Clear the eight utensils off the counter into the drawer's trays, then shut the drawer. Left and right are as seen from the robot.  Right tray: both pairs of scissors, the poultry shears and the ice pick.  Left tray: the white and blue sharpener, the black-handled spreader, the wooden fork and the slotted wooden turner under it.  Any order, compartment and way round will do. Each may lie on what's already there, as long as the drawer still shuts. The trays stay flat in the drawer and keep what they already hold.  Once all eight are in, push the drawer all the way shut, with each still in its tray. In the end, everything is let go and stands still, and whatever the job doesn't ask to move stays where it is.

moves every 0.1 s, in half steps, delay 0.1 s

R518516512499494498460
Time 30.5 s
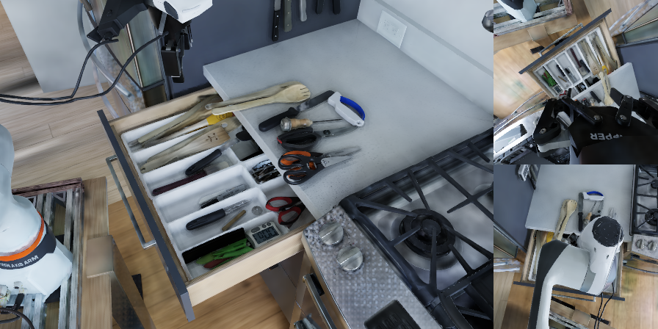C549 R465625426501598518505482598088e355562366

R536532524497488499460
R553550537494484499460
R565560543494480499463
R573560548493478500471
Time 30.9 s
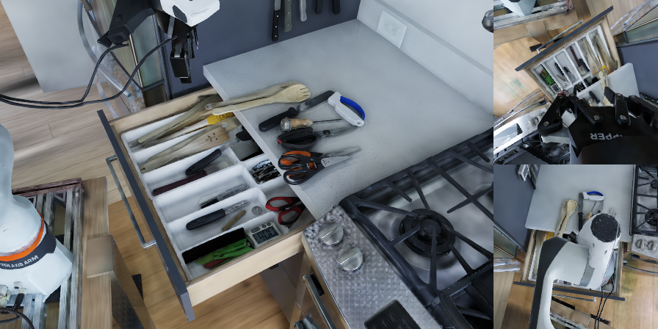C549 R469631430501599517500483599058e360561368

R575556548492476498480
R578552549492476498490
R578550549493476497500
R578550549493476497500
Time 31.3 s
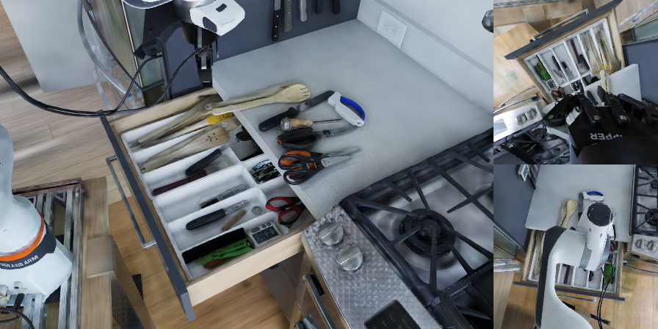C549 R478641436500599514490486598038e372559372

R578550549493476497500
R579550550493476497500
R579552550493476497500
R579552550493476497500
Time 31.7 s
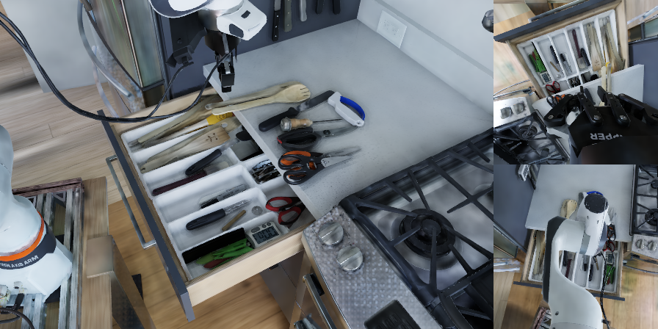C549 R487649443499599511479489597038e385560376

R580552552494476499500
R580552552494476499500
R582552551493476497500
R583552553493478497500
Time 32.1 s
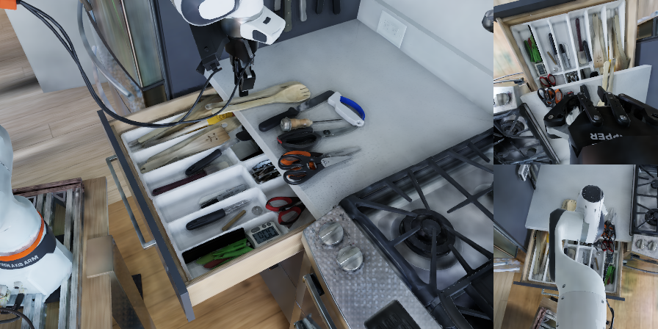C549 R497658449499600509469492595038e398564381

R582552554493478497500
R582552554493476497500
R583552553493476497500
R583554553494476499500
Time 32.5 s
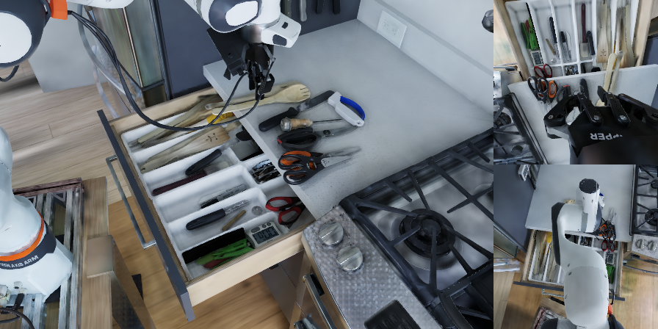C549 R506667456499600505460495591038e411569386

R583554553494478499500
R579550550494478499500
R570544544494480499500
R562536538494482499500
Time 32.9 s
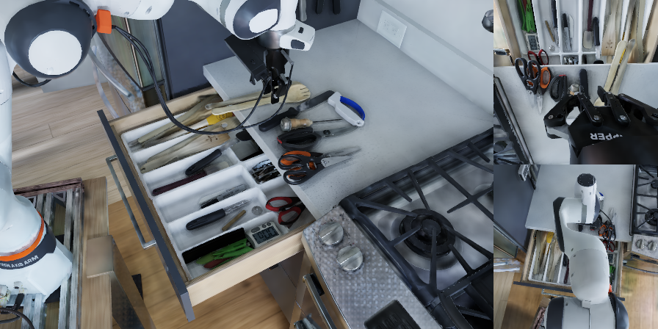C549 R515675463500600504451497587038e422577391

R544520523494488499500
R538512518494490499500
R532506512496490501500
R528506510496490501500
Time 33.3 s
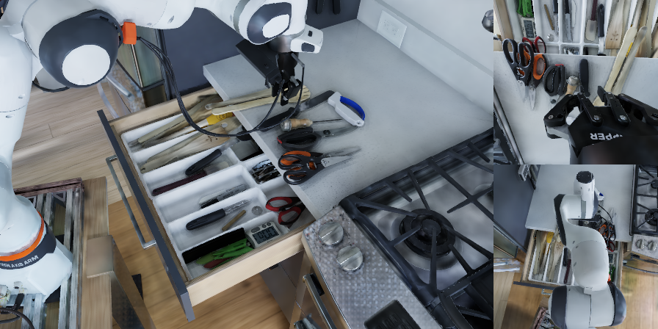C549 R521680467500600503447497585038e427583394

R527506508494492502500
R524508508493492500500
R523508506493492500500
R523506506494492499500
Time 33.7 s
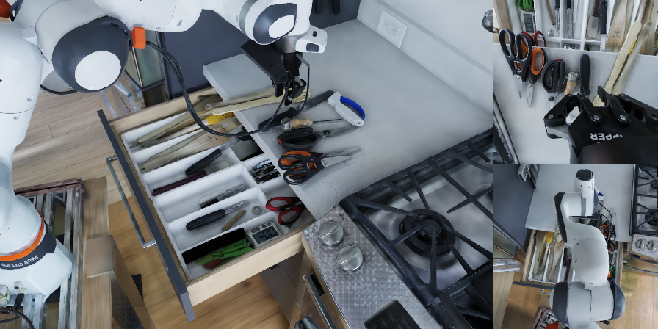C549 R523682468500600502445498583038e430586396

R522506504494492499500
R518502502494494499500
R515498497496496501500
R511496495496496501500
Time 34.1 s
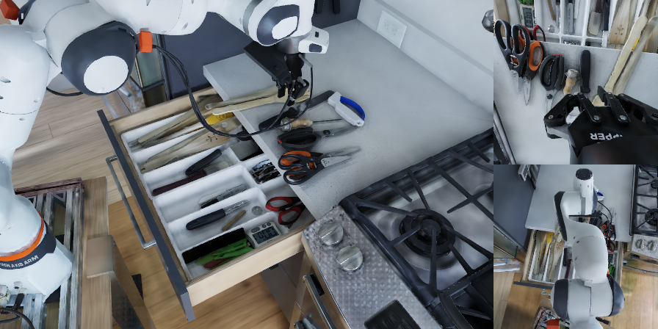C549 R525683470500600502443498582038e432588397

R510494493496496501500
R508492494496496501500
R507492493496496501500
R507494496
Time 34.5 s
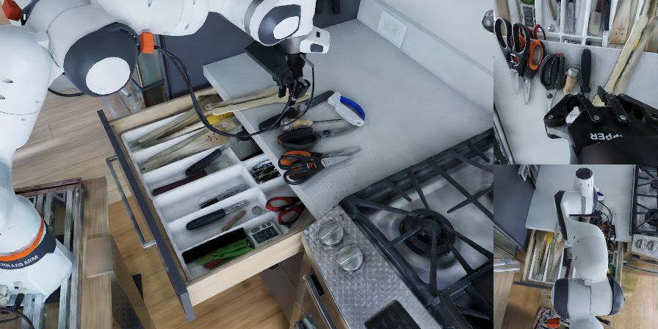C549 R525683469500600502442498582038e432589397

R505498497
hold
hold
hold
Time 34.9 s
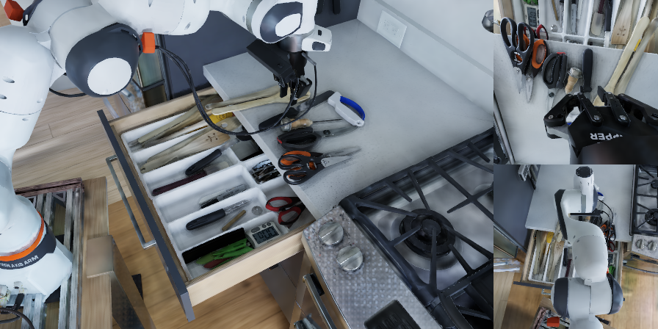C549 R526682469500600500442500581038e432590397

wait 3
R499526503
R499554503499502498500
R501570504
R503578505
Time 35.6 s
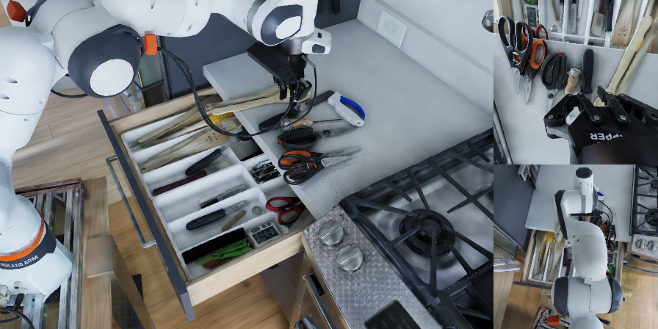C549 R526687469499600499441500581038e433591398

R501568504
R499554503
R498536501
R498524501
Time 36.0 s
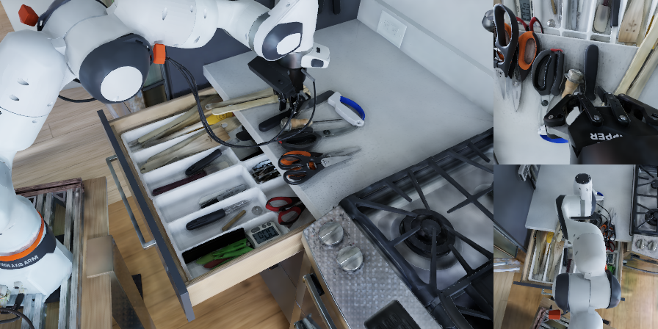C549 R526696469499600499441500581038e435595400

R498514501
R498508501
R497506499
R497504499
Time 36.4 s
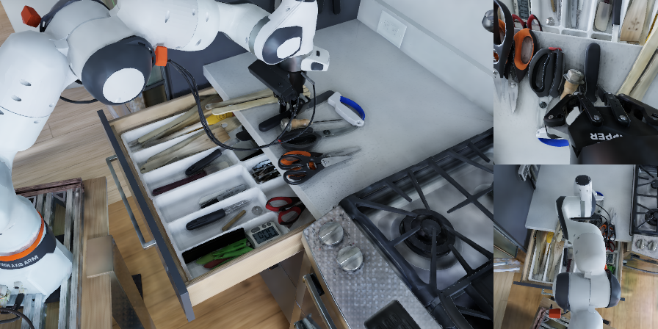C549 R526697469499600499441500581038e436595400

R497504499502504496462
R497504499502504496462
R494504499501504497466
R493500497500504500474
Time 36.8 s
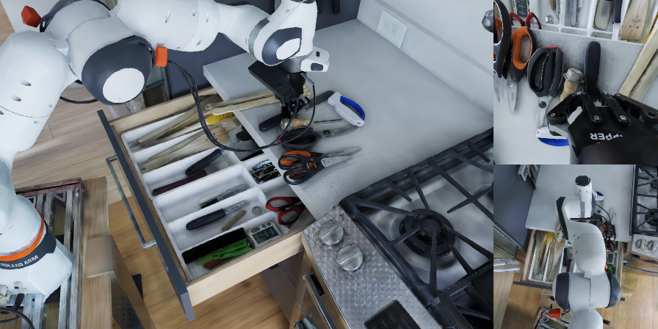C549 R527698470500600500441500581026e436595400

R492500496500502500475
R492500496500502500475
R492500496
R495500496
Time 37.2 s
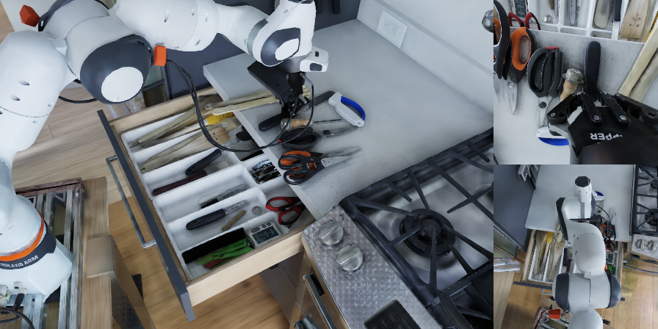C549 R526698470501600500442500582026e435595400

R495500496
hold
R499492498
R501484497
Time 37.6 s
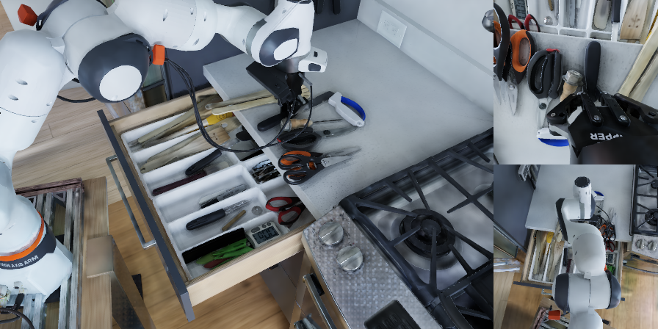C549 R526698469501600500442500582026e435594399

R498466497
R495448496
R479416487
R462390479
R463406481
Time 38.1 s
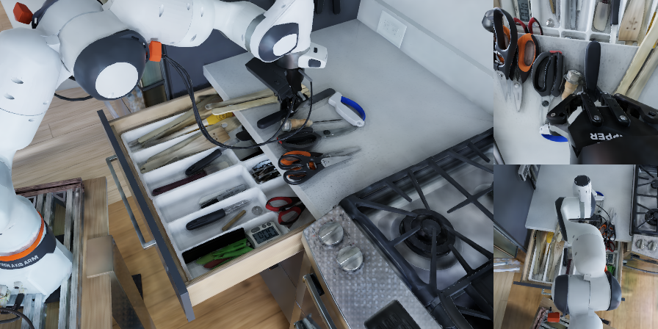C549 R525691468502600499442502582026e433591398

R468432488
R476462497
R484484501503500505490
R492494506
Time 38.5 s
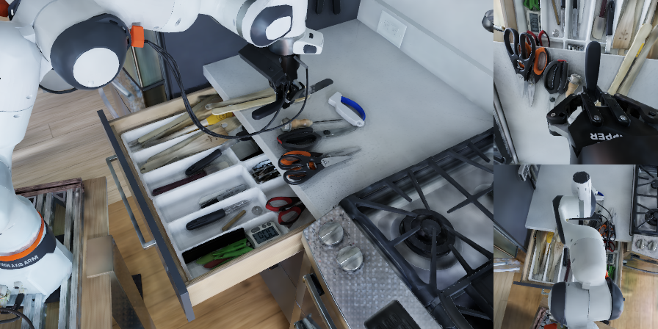C549 R521683466501600499442502582025e429585396

R499496506
R503494505
R503494505
R505494504
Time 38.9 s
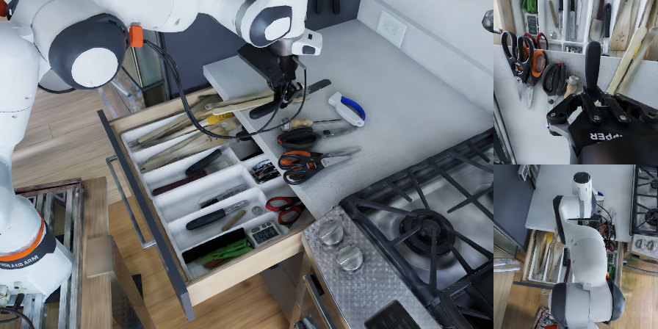C549 R520683466500600499443501582025e428585396

R505494504
R505496504
R507496503
R504498502
R504500502
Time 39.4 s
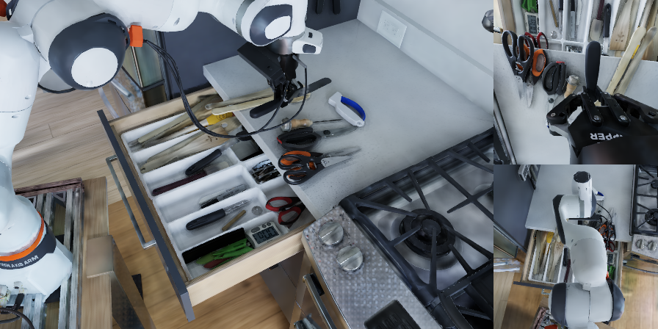C549 R521682466500600500442500582025e428585395

R504502502
R503504501
R501504502
R501504502
R477506491
R452506482500502500490
R425506471500504500490
R407502461
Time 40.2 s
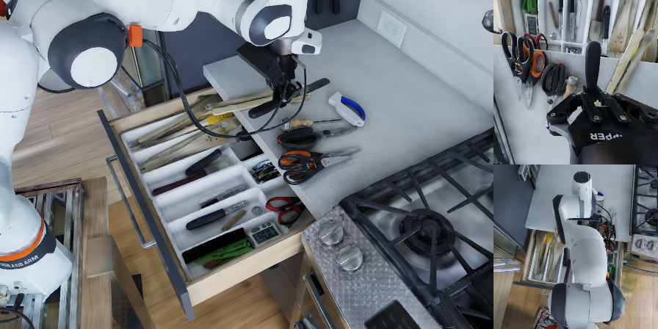C549 R518684466499600499442500582025e427583395

R395496455501506497490
R391494448499508496490
R390494446501510494490
R390496443501510494490
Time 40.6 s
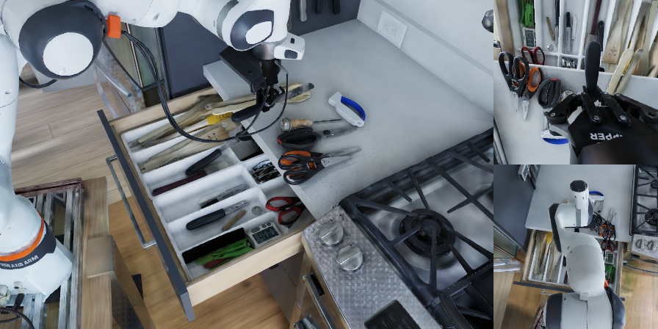C549 R505684462497600499442499582025e419576392

R390496443500510493490
R392498442500510493490
R393498444500512493490
R393498444502512492490
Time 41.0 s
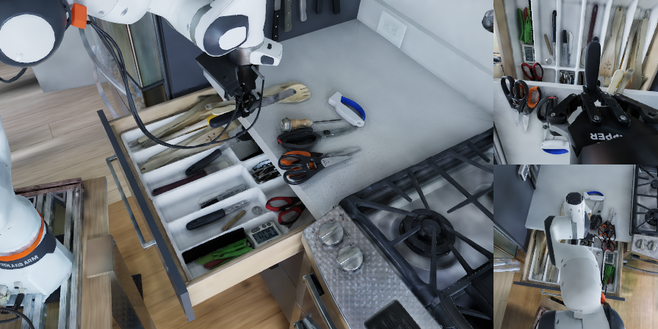C549 R491684457497600499444499583025e409569388

R396496445502512492490
R396496445502510492490
R397496443502510492490
R398496445502510492490
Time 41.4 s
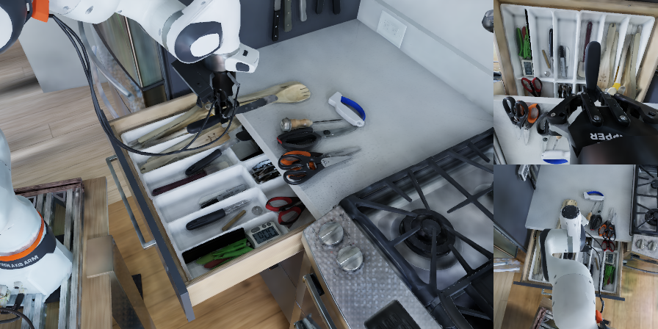C549 R477685452496600499446498584025e398564384

R398496445502510492490
R400496447501510490490
R400498447501510490490
R401500448501512490490
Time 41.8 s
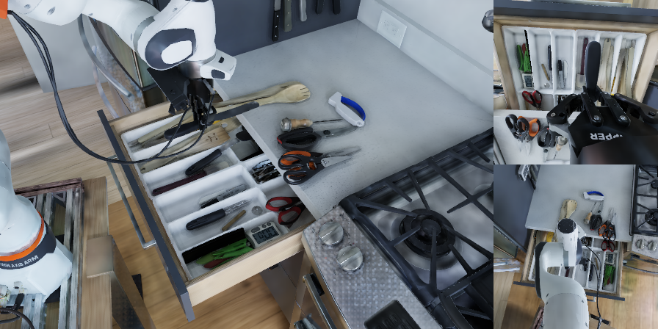C549 R464685446495600499448498585025e387561380

R407514451501512490490
R416526453501510490490
R438548462501508490490
R458564470501508490490
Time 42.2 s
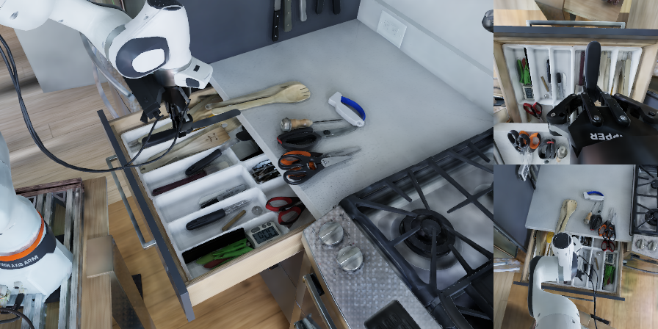C549 R451688441496600499450499586025e378560377

R479576480502508492490
R492584488503506493490
R506588498503506493490
R515590504501506494490
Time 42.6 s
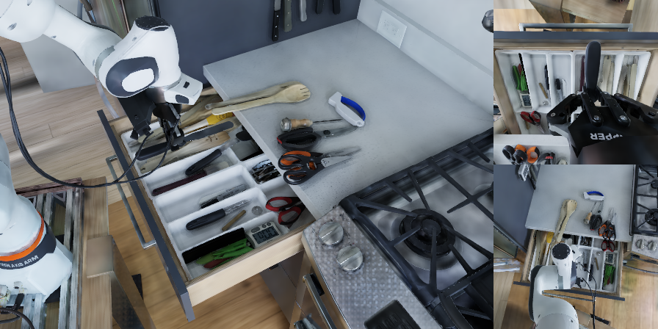C549 R448698439498600500451499587025e381560378

R522590507499504496490
R524590508
R526588509
R523584513
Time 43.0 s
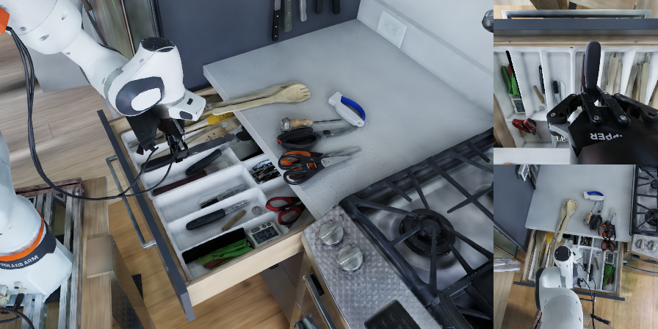C549 R450710439498600499451500587025e391562383

R518562512
R514556510503504493490
R512550507503504491490
R511546505505504489490
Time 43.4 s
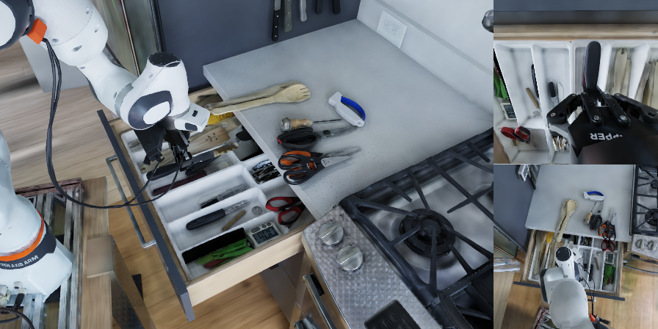C549 R452719440499600499451500587025e401565386

R505534504504502492490
R501530504506502491490
R499526506505502489490
R496524505505502489490
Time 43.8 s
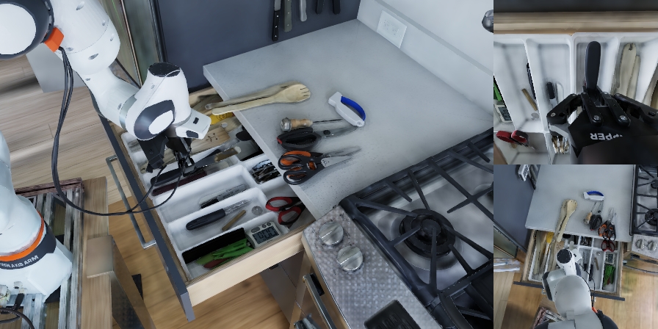C549 R453724440502600501452500588025e406568388

R492524503505502489490
R489524502506502491490
R488522501506502491490
R488520501507502493490
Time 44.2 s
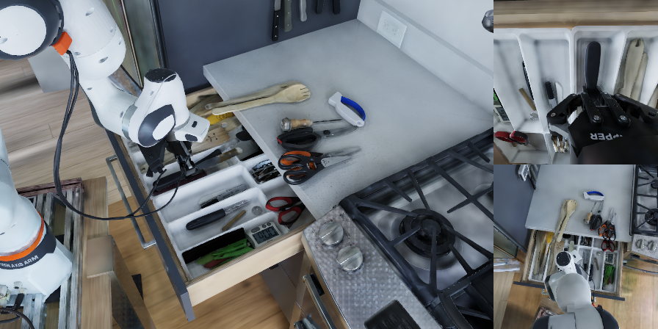C549 R454727440505600502452501588025e408569390

R487512502506502494490
R487506502505502497490
R487502502
R487502502
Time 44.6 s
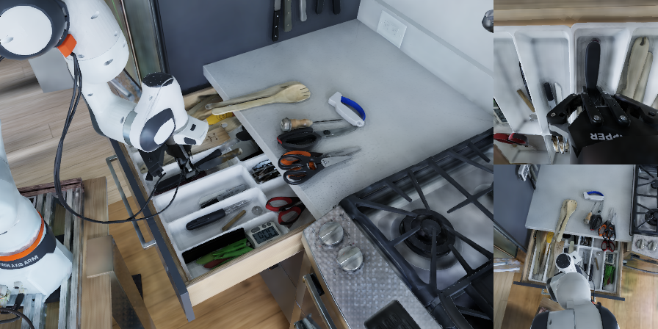C549 R454729440507600503452501588025e409570392

R487502502
R488502501
R490500499
R494498499
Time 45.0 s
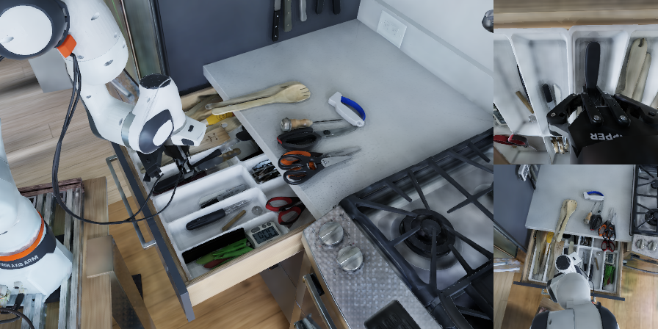C549 R452729440507600504452500588025e409570392

hold
R503496501
R503496501
R503496501
R503496501
R503496501
R503496501
R503496501
R503496501
R503496501499500498514
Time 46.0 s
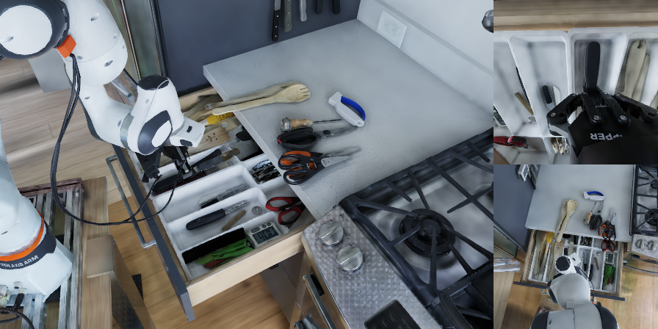C549 R452729440508600504453500588025e409570392

R502498499499500498514
R500500500499500498514
R499500498500500500507
hold
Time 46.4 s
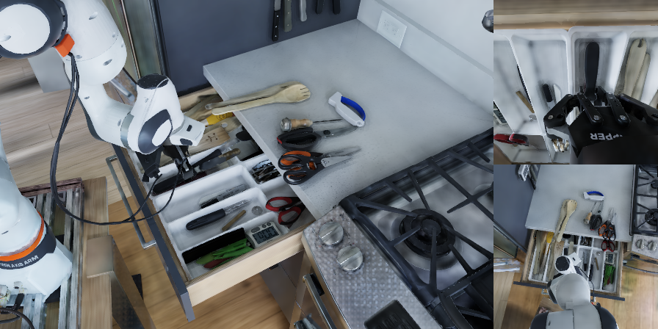C549 R452729441509600504452500588039e409570392

hold
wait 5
R496480498
R493458497
R501412502500500500540
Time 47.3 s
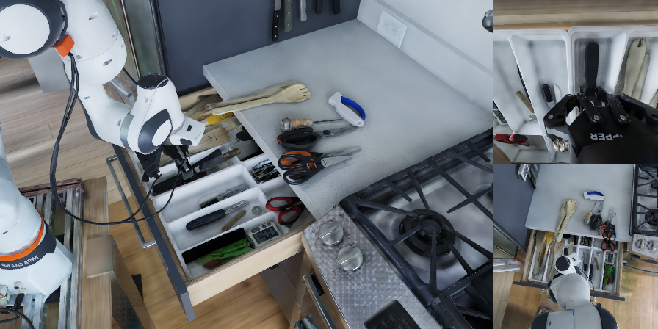C549 R452728441508600505453499588039e406568390

R507372500497498499540
R528364510499498498537
R543370517499500498528
R551392526502500499520
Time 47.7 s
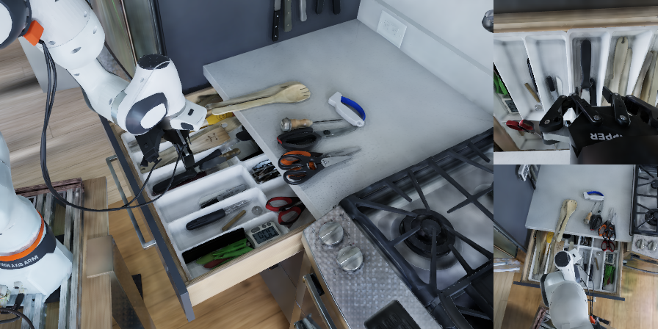C549 R456711443509599505455499589068e397564385

R558414536502502503511
R562430543
R564436549503502505500
R566438552504502507500
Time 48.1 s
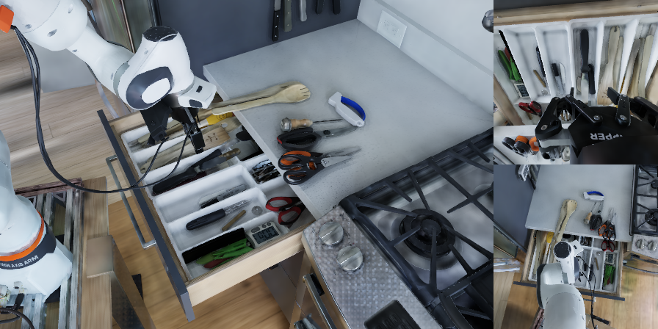C549 R464699447510599506457499590079e390561382

R566440552504502507500
R568444555504502507500
R572448558506502508500
R577460562506502508500
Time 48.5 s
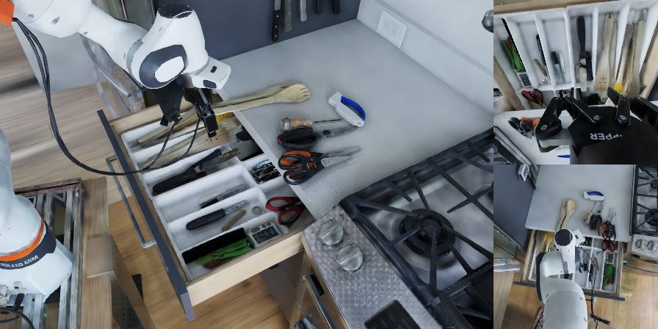C549 R473688452511599507459498591079e392562382

R581468564506502508500
R585480566506502508500
R589490568504502509500
R593500568504502509500
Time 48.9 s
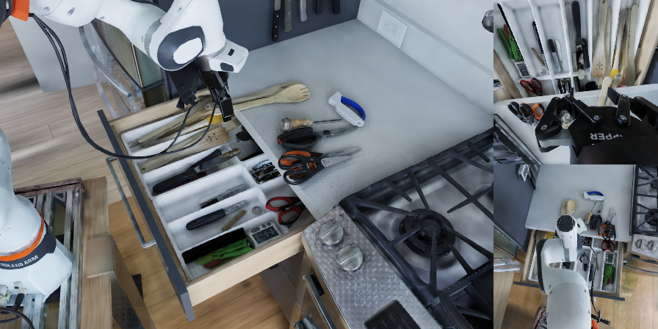C549 R484682459510599510461495592079e398564384

R597508570503502508500
R600516568503502508500
R602520569502502506500
R602522569502502506500
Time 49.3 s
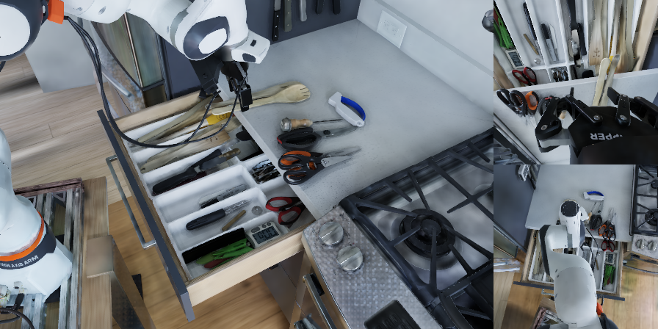C549 R496681467509599512462492592079e408568387

R602522569501504504500
R600522570499504506500
R598522572499504506500
R599522573499504506500
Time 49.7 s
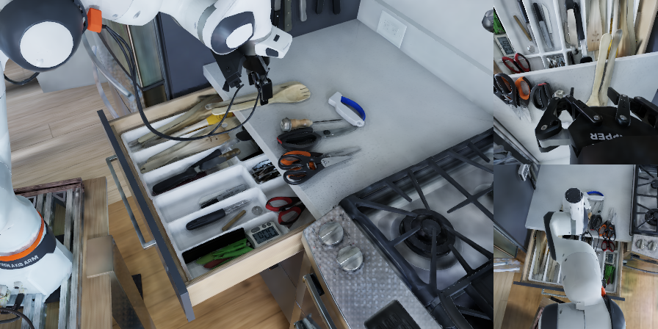C549 R509681474508599513464490593079e418575392

R599522573501504504500
R594524569
R585526563501504504500
R574526557
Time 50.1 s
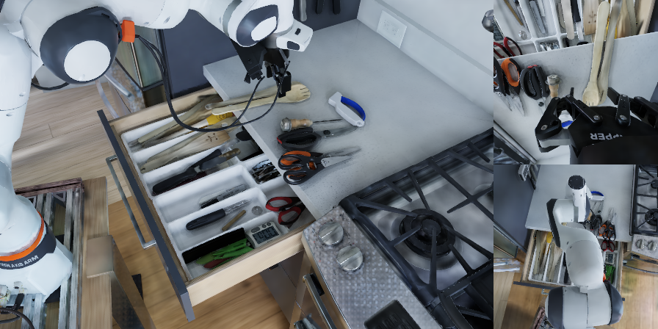C549 R521681481507599515466488593079e427584396

R553526544
R545524539
R538524535
R534522533
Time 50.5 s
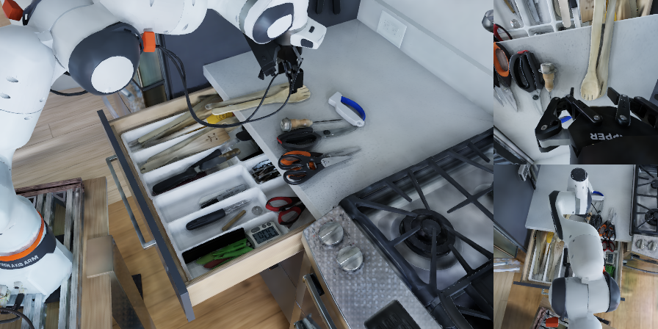C549 R527681485506599516467487593079e432591400

R532522529
R528522527497502502500
R527524526
R526524524
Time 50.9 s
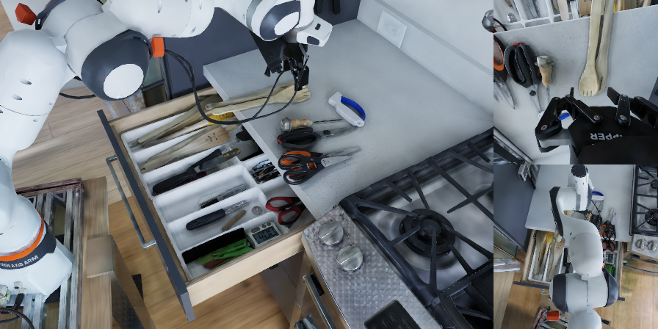C549 R531681488506599516467487594079e435596402

R524524525
R519524521
R512524518
R507524514
